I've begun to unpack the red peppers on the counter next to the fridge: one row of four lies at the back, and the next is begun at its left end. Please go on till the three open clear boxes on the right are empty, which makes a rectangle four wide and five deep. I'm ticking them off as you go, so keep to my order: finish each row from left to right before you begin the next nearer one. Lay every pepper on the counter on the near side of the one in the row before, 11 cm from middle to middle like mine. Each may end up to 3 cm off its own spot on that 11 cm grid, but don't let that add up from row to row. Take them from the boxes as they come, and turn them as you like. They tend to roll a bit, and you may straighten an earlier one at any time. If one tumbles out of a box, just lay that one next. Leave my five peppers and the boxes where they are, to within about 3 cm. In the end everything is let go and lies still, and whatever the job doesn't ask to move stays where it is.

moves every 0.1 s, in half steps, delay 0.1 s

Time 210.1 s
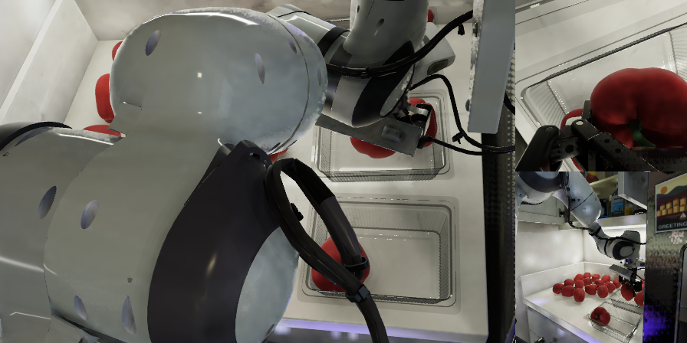C554 R510691395494598517411487544077e465571292

R505498488494504497490
R507498492494504497490
R506494494
R503494498
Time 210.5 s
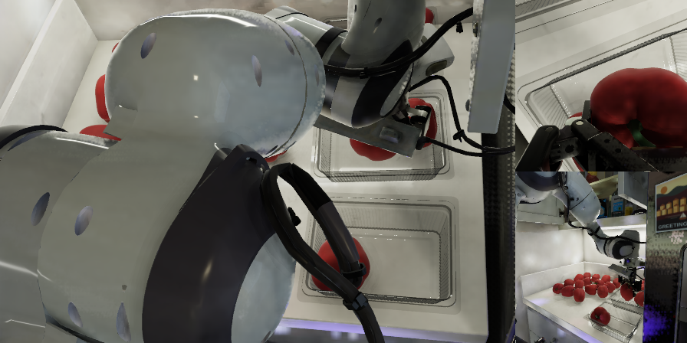C554 R511691393495599515412489545077e464571291

R504492502
R502492503
R503494505
R502498503
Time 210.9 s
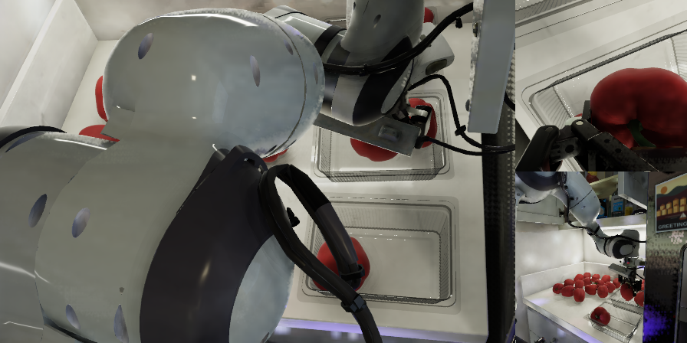C554 R511690393496599514412490546077e464571291

hold
hold
hold
R473488501497500495490
R448474502493502488490
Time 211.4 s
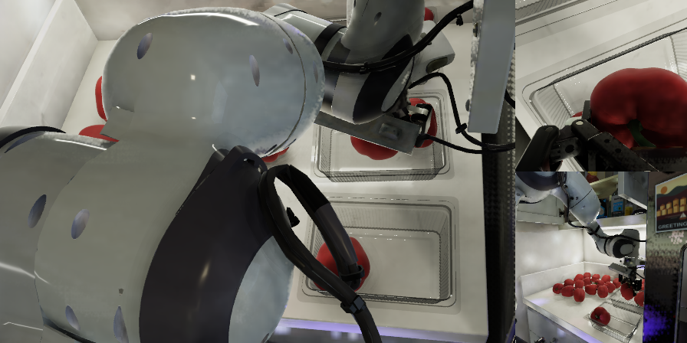C554 R511690393496599514412490546077e463570290

R432466502492502486490
R414460498493504483490
R410460491493504483490
R405464483490504483490
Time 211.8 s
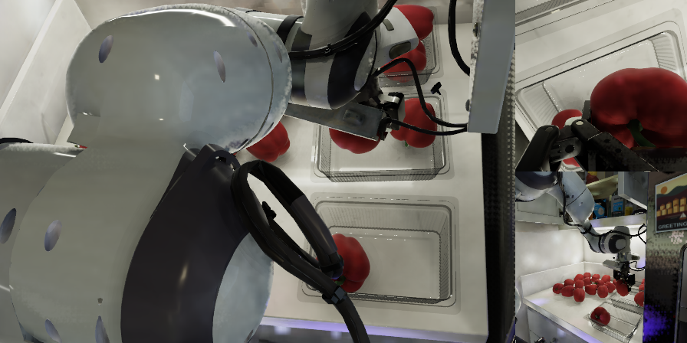C554 R501685395506599509412501548077e460569288

R427474481493502488490
R425482478493502488490
R423488474492502486490
R411490472491502484490
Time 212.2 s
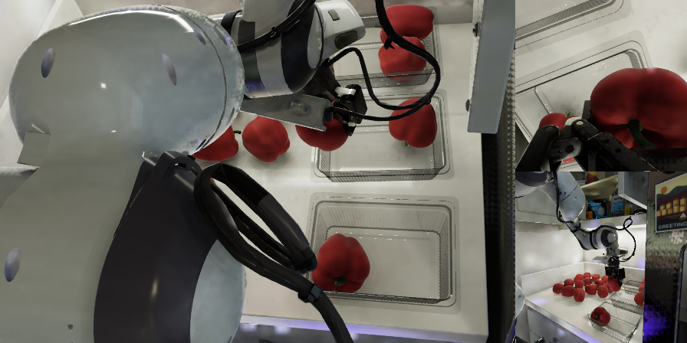C554 R490681394514599504413510549077e457567284

R424494476493500488490
R422502473493500488490
R423510465492500486490
R414516461491502484490
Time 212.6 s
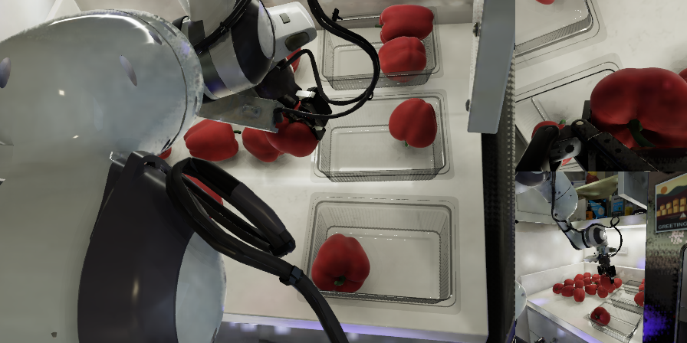C554 R479680391521598499415519549077e454567283

R428516467493500488490
R434532469493500488490
R443550468492500486490
R439566466488502484490
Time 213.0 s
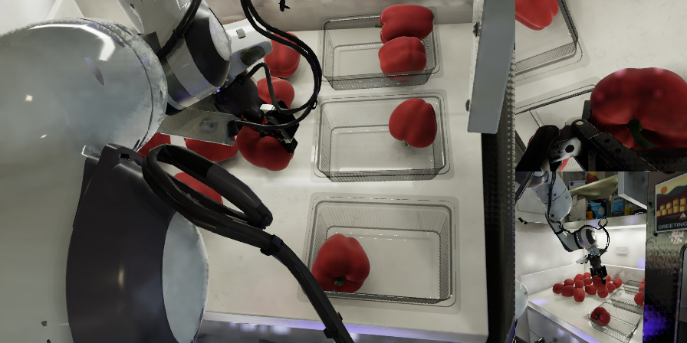C554 R469683387529596495417527549077e452567283

R451558475491500489490
R459568484493500492490
R474568491495500496490
R483570494
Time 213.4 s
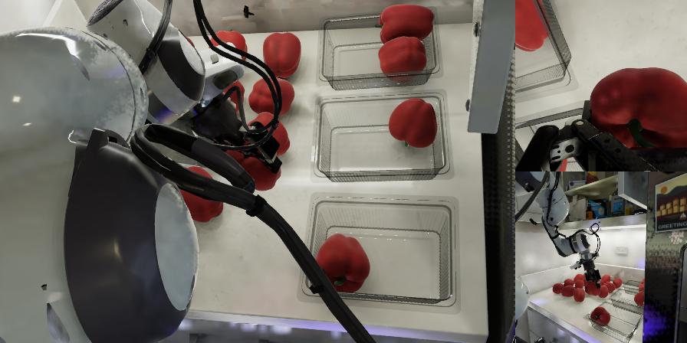C554 R463690384535593491420535549077e450568287

R482564496
R481558499
R480552502
R480546502
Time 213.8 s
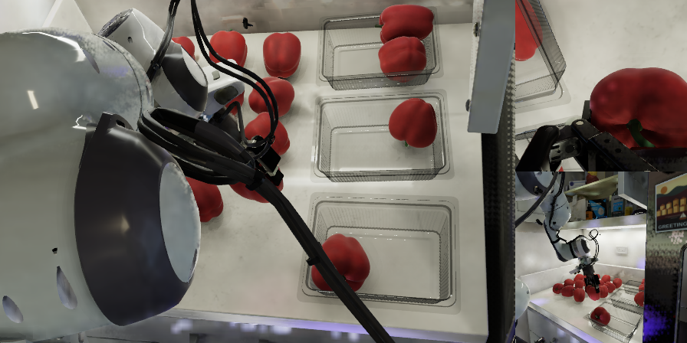C554 R463697383536593489421537549077e450569291

R483542503
R483536503
R485536502
R485536502
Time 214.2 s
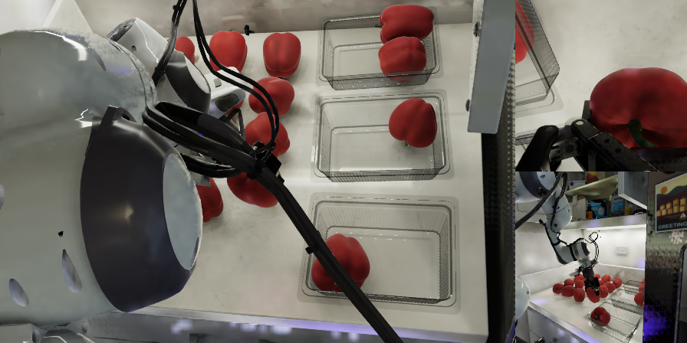C554 R463700383536593489421537549077e450570293

R485538502
R485534502502496503514
R487528501502496503511
R487522501502496503511
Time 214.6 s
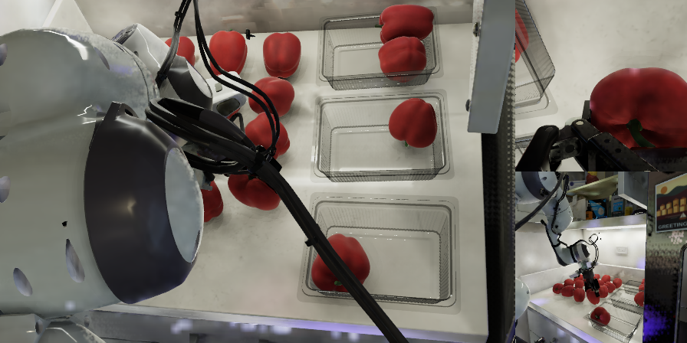C554 R463702383537592489421537548082e450571294

R486520499502496503505
R486518499
R484518500
R486516499
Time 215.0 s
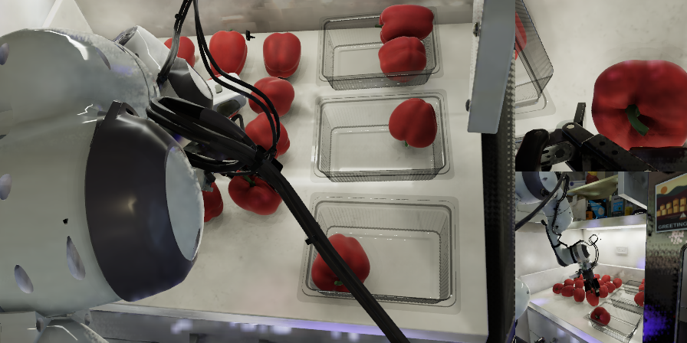C554 R462703384536593490420536548088e450571294

R490512499
R496506500
hold
hold
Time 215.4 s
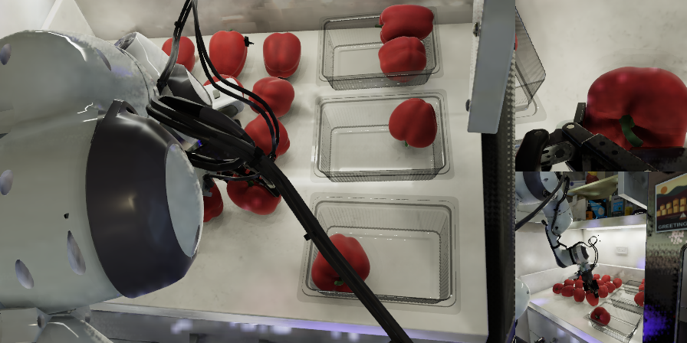C554 R460705383536593491419536547088e449571295

hold
hold
hold
hold
hold
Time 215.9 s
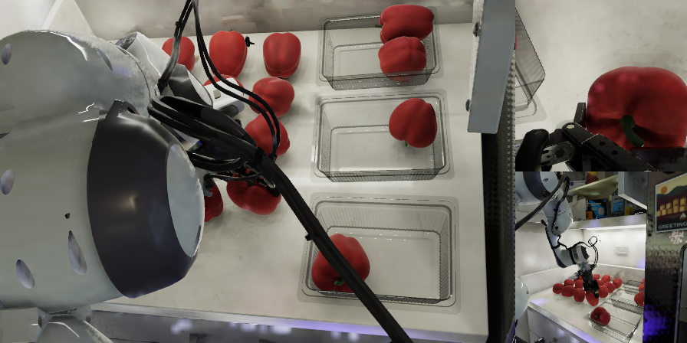C554 R461705383535593491419535547088e450571295

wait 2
R493478504
R486458508
R486420515
R489386518
R519394521
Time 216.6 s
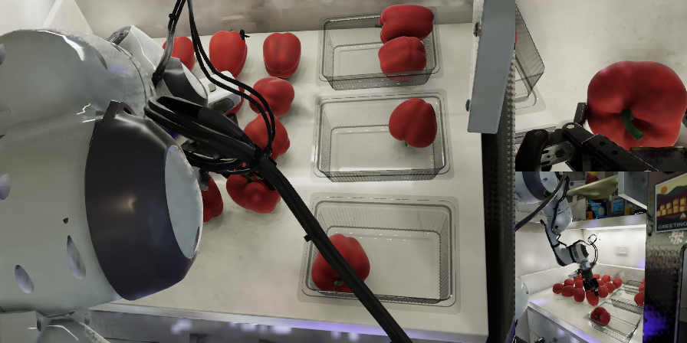C554 R460699387536593493420535548088e450570293

R546414524
R569442525
R563466515495500503500
R569482516489488501500
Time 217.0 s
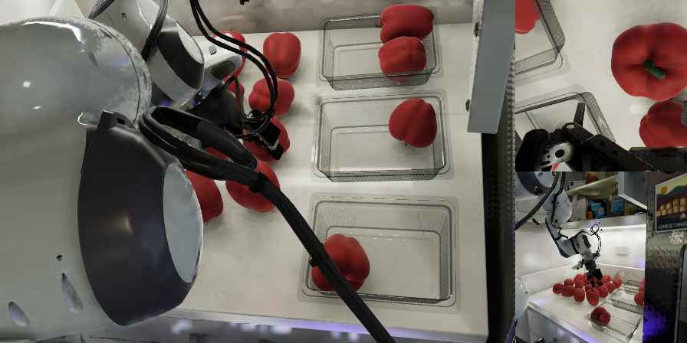C554 R468688391537593494420535549088e451569290

R571490520484474500500
R555494520486476499500
R562496525484466495500
R570498530483458494500
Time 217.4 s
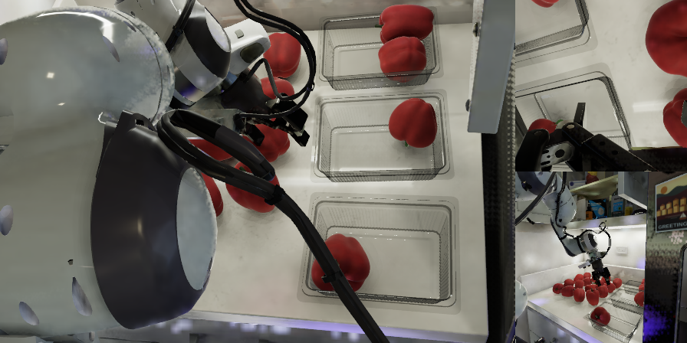C554 R476686393538592493416537539088e453570291

R579498534480450493500
R586498539480446493500
R590500541479444491500
R590500541479444491500
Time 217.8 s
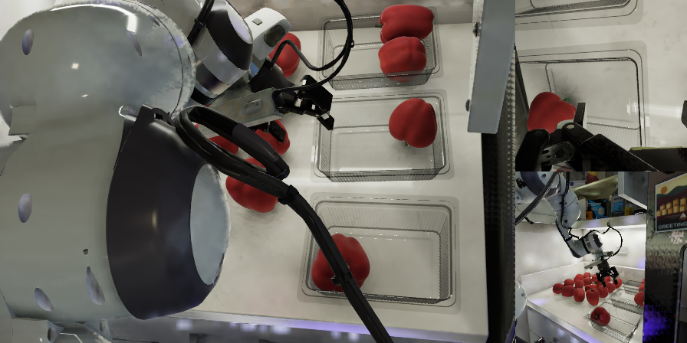C554 R488686397543590495411543514088e455571294

R589502539477442492500
R589504539477442492500
R590504537479442491500
R590506537479444491500
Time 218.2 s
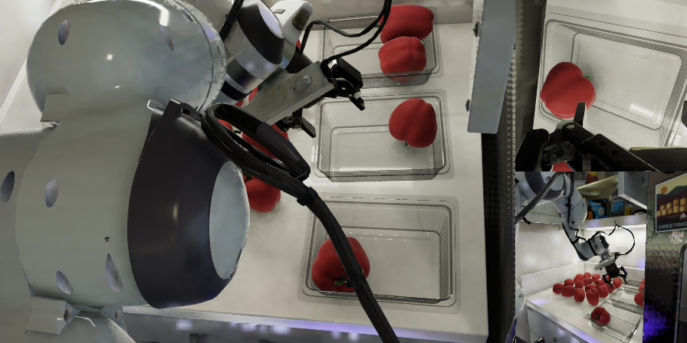C554 R500687401547588499413547485088e457573297

R564504528485458494500
R559506524485462494500
R554506522485464494500
R556506521487464494500
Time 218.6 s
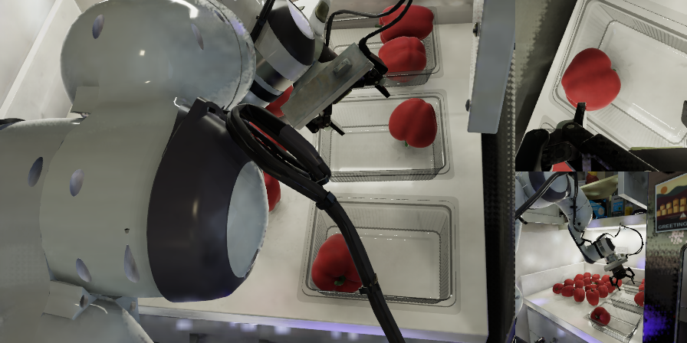C554 R509688404549587502419547465088e460574299

R543504519491472496500
R540504514491476496500
R535504513491478496500
R533504514493478495500
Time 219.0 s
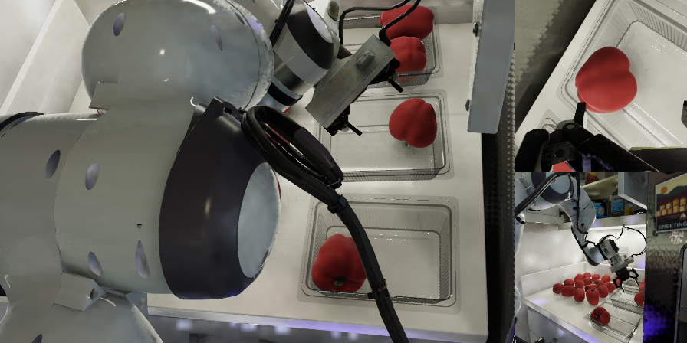C554 R515689405550586504424546454088e461575300

R532504512494480497500
R532504512494482497500
R531504510494484497500
R529502511494484497500
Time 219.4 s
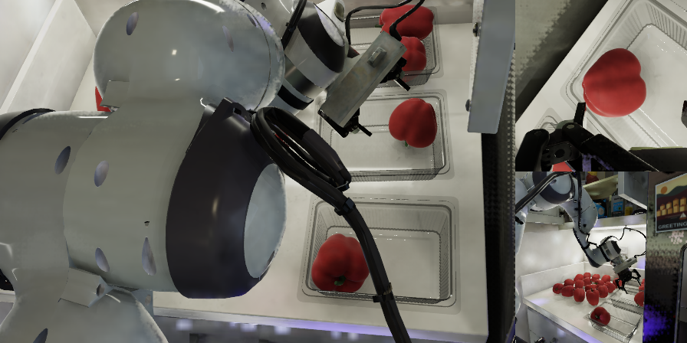C554 R518691405551586506428546448088e462575301

R527502510495486496500
R520500511496488498500
R515498510496492498500
R512496509496494498500
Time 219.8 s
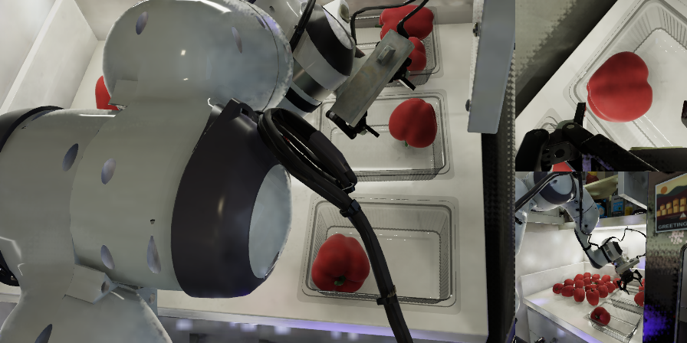C554 R520691405551586507431546444088e463576301

R512496509499494498500
R512496509
R509496508
R506498506
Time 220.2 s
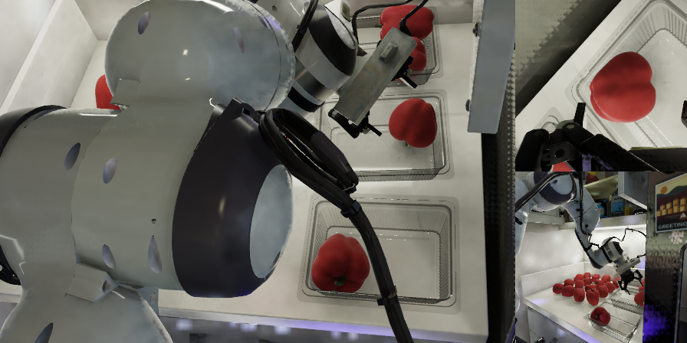C554 R521691406551586508432546443088e463576301

hold
hold
hold
hold
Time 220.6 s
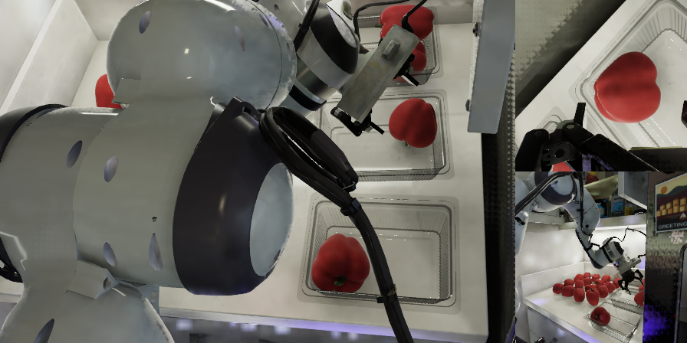C554 R521691407551585508433546442088e463576302

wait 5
R511516507500504500500
R522532515501506502500
R532550516501506502500
R537564516503506501500
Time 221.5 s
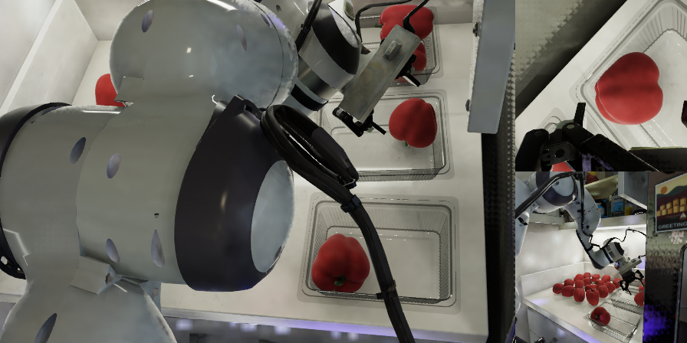C554 R523693407551585507432546442088e464578304

R537566513
R536562512
R531548510
R527538510
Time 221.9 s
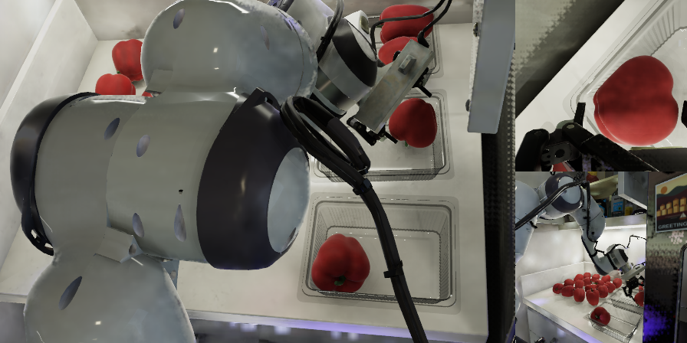C554 R528702408551586507432545443088e466582309

R519526510
R514518508
R505508502502504499460
R499502494503504501460
